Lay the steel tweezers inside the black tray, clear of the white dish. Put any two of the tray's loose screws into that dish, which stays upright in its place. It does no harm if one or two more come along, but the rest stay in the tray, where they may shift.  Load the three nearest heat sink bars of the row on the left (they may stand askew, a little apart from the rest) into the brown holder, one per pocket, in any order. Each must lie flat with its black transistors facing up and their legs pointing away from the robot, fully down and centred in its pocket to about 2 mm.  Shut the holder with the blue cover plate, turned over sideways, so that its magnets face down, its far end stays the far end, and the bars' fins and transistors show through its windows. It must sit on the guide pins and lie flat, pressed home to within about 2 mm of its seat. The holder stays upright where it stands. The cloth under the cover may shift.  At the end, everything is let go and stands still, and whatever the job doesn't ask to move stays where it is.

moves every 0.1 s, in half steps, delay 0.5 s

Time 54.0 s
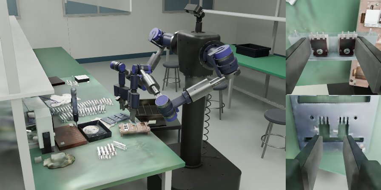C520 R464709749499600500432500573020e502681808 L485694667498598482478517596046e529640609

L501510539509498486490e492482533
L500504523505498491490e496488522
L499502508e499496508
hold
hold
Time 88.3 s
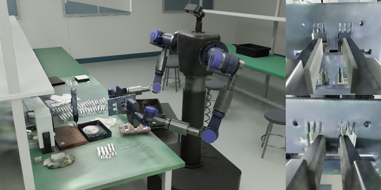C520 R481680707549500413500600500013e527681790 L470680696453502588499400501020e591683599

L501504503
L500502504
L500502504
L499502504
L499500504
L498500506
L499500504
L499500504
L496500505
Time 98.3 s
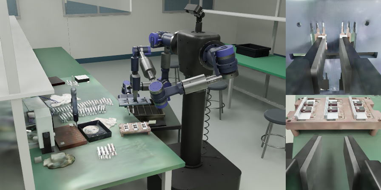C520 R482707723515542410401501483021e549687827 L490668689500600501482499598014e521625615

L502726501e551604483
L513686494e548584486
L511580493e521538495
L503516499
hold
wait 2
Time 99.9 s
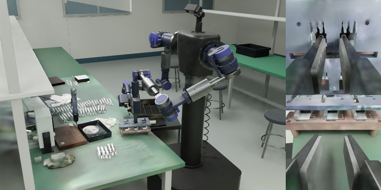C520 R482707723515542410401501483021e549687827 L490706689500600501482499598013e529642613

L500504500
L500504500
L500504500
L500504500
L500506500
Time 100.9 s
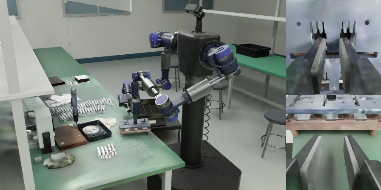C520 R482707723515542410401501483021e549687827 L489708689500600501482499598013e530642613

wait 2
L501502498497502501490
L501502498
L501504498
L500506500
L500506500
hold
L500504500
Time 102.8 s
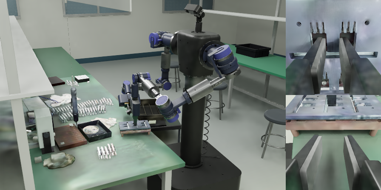C520 R482707723515542410401501483021e549687827 L489711689500600500483500599013e530643613

L500500500
hold
hold
L503498499
hold
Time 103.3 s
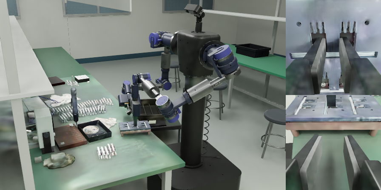C520 R482707723515542410401501483021e549687827 L489712689500600500483500598013e530643613

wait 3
L500500500500500500514
hold
L500498500500500500496
L500496500500500500491
L500484500
L500472500
L499452502500500500531
L499436502500498500531
L513428481500500500540
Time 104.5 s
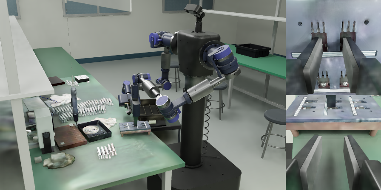C520 R482707723515542410401501483021e549687827 L489712689500600500483500599020e530643613

L528426464500500500540
L533426457500500500523
L533424457
L517458477
L502490494
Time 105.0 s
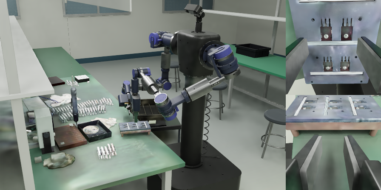C520 R482707723515542410401501483021e549687827 L490701688500600499483501599059e528639612

hold
hold
R488480521500500500540
R478460541500500500540
R474454548500502500540
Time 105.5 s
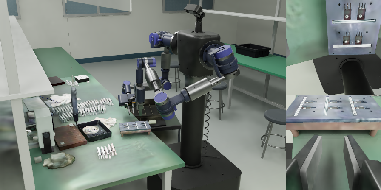C520 R482707723515542410401501483021e549687827 L496684679499600499483501599090e527635604

R476454547500500500529
R476454547499500502514
R476454547
R476456547
R474454546
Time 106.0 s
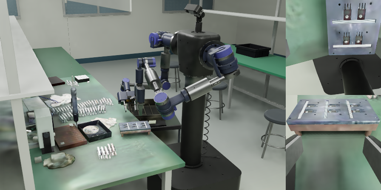C520 R479702728515541410401501484068e546687829 L496684679499600499483501599090e527635604

R484474526
R495494507
hold
hold
hold
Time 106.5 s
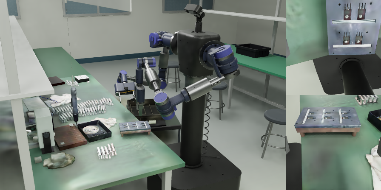C520 R473689741515541410401501484090e540687835 L496684679499600499483501599090e527635604

hold
hold
hold
hold
hold
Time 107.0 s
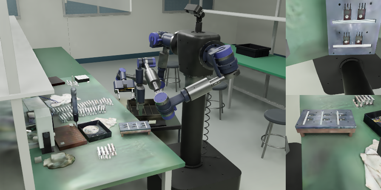C520 R471686743514541410401500484090e537687837 L496684679499600499483501599090e527635604

hold
hold
hold
hold
hold
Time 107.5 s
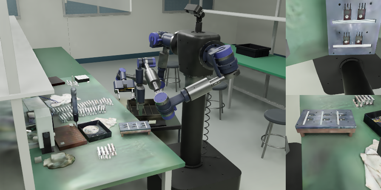C520 R471686743514541410401500484090e537687837 L496684679499600499483501599090e527635604

done
